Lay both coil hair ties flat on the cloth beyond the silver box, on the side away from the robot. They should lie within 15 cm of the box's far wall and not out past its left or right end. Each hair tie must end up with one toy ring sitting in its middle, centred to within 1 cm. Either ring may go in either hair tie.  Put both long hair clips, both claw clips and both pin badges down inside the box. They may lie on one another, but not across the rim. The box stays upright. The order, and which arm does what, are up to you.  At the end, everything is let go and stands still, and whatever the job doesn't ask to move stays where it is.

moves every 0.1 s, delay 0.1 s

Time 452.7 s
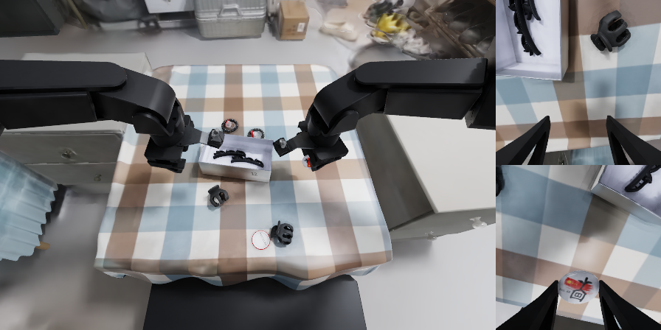C561 R540618320500600496465503594042e604534303 L464611315499600504493504400059e396531293

R468488518504475500490 L483496448497493499500
R466488517503474501490e466498515 L487497459498495499500
R466488518504474501490e466501513 L489498467498497499500
R462488517503476503490 L494498483
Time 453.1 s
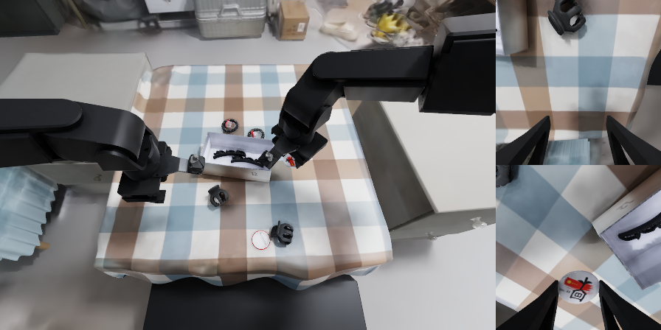C561 R528618322502600498430503571042e590535310 L458610298500600501503501400059e386532283

R463492510501475502490 L497499493
R461493508501475502490
R461492507501475502490e460490509 Le502492504
R463491505500477503490e458469511 Le502491505
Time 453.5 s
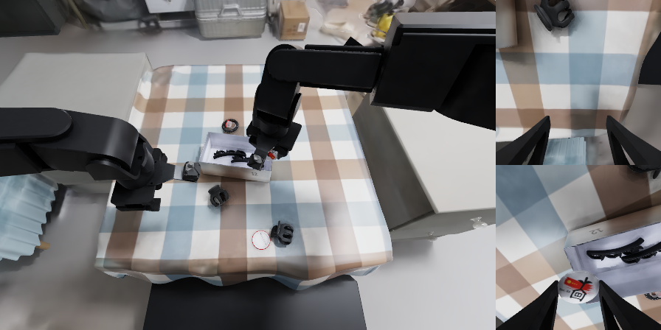C561 R515618325501600498408502540042e576537313 L457610294501600500504500400059e385532281

R472488509503476499490 L498497501
R485489511504486499490 L501497503
R494497507503495499490 L502498502
R500502505 L501498501
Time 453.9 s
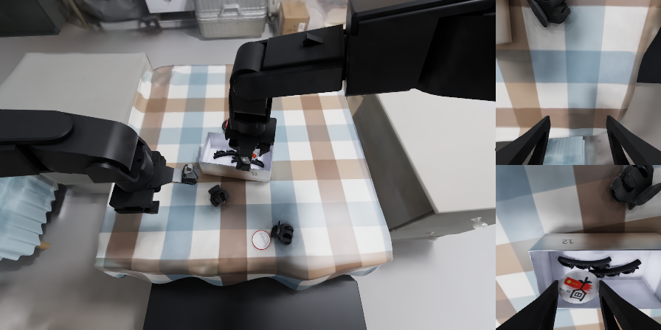C561 R505618326501600499401501515042e563529316 L456611294499600499504500400059e385531281

R501502506
R500499506e499492501
R501497507e499491501 Le502495504
R501493508 Le502495504
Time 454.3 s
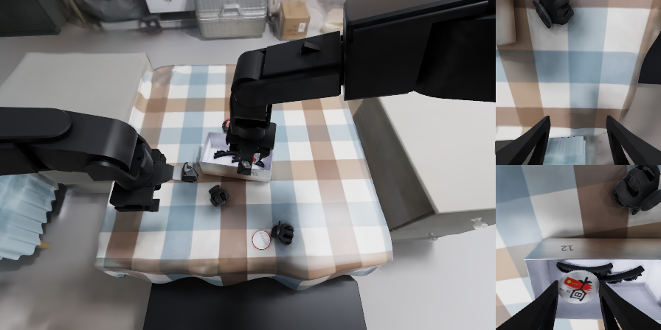C561 R506621324501600497401502515042e562530316 L456610295500600501504500400059e385530282

R497490510503501502490
R497489510503501502490
R498490509
R499491508
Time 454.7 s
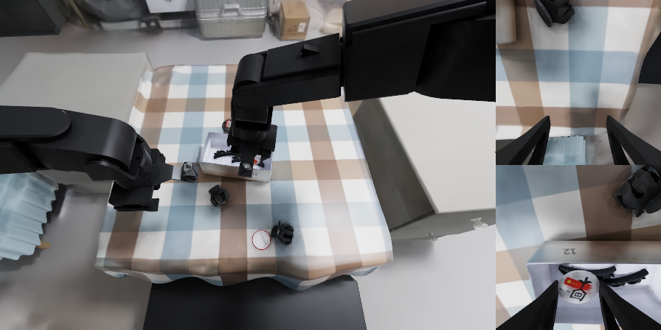C561 R506621324501600498401502515042e562529316 L456610295500600501504501400059e385529282

R499492506
R499495503
R500498502
hold
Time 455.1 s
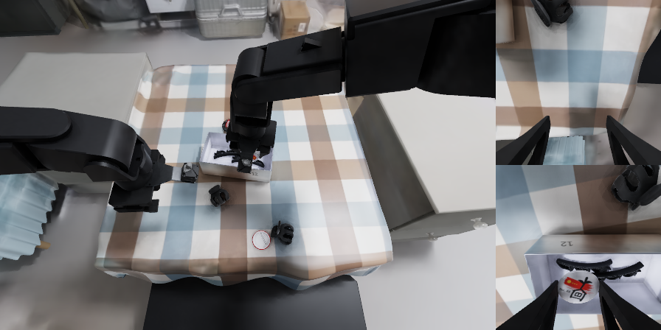C561 R505620326501600499401501515042e562529316 L456610294500600500505500400059e385529282

hold
R501500501500512499490
R500501502500523499490
R497507499498529503490
R502514497496530502490e511522496
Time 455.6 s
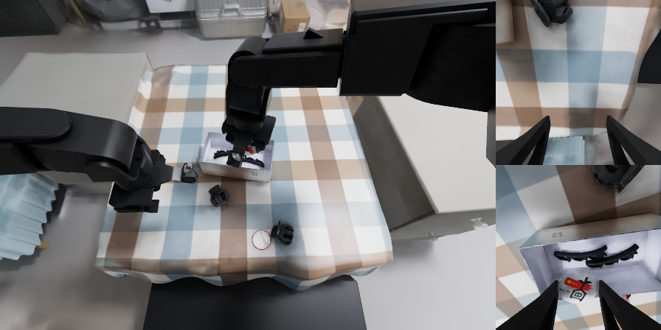C561 R504617328501600504406500534042e564533316 L456610294500600500504500400059e385529282

R505512501497530501490e507504498
R511507508501527496490
R509505506500528498490
R508506504500527498490 Le502494504
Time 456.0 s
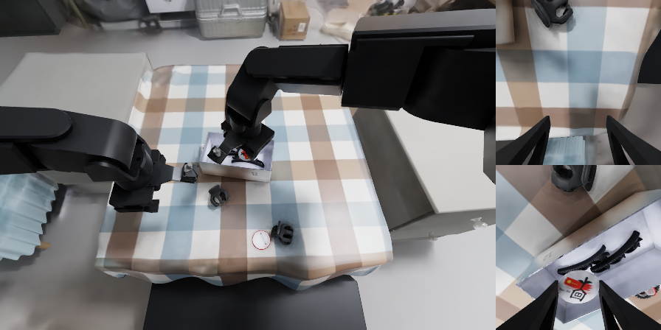C561 R503619327499600500429499570042e568538315 L456610294500600500504500400059e386529282

R507508501499527499490 Le503494504
R505508497498527500490
R503511491497526500490
R500511487497525501490
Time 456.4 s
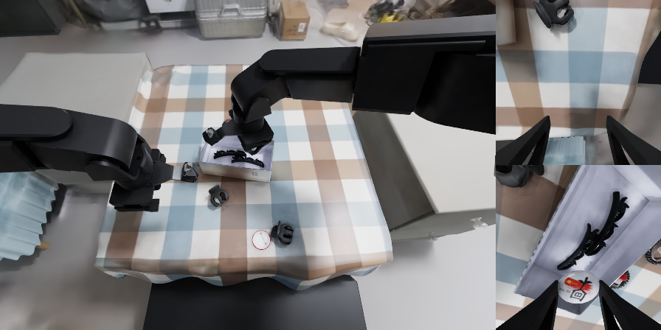C561 R505620332501600502464498593042e572540314 L456610295500600500504500400059e386528283

R498508488498525501490
R500508488497525501490
R499508489497525502490
R499509489497526502490
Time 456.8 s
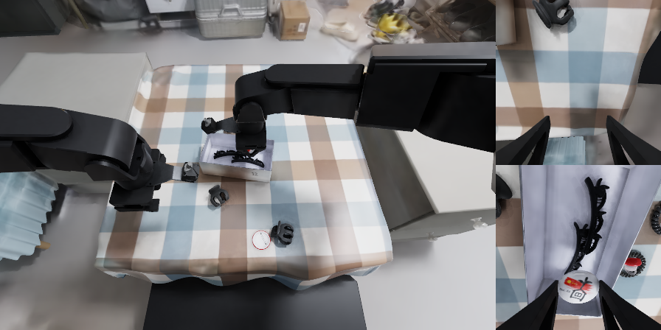C561 R505622332502600503503497600042e575546312 L456610295500600500504500400059e386528283

R499508488497526502490e503508497
R498508488498525502490e500505498
R501507491499523499490
R499505492499525500490 Le502494503
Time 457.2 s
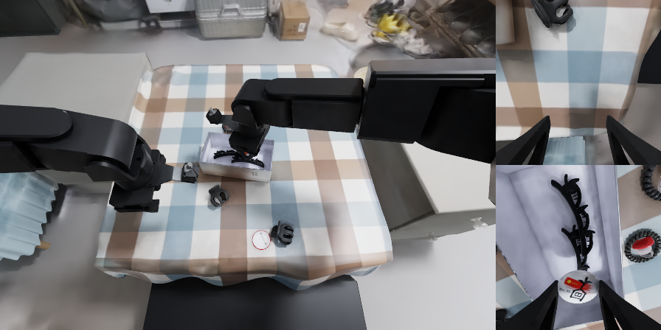C561 R505623331501600502543498590042e576550310 L456610294500600500504500400059e386527283

R496507489498525502490 Le502494504
R496510485497524502490e494511497 L500498501
R495509487497525502490e491507499 L502499501
R494506490499523500490
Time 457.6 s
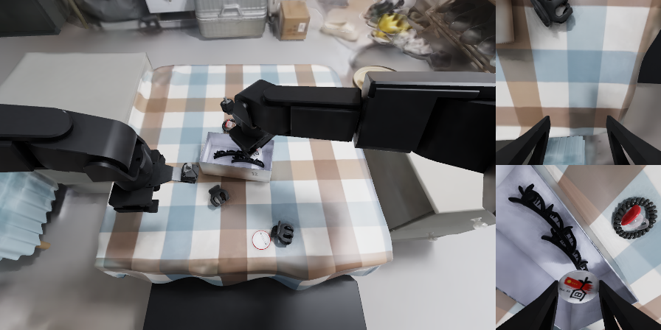C561 R507625332501600501576499565042e576554309 L456610294500600500504500400059e387526284

R492505490499523501490
R492507488498524502490
R492509487498525502490
R492508490498525502490e486513496
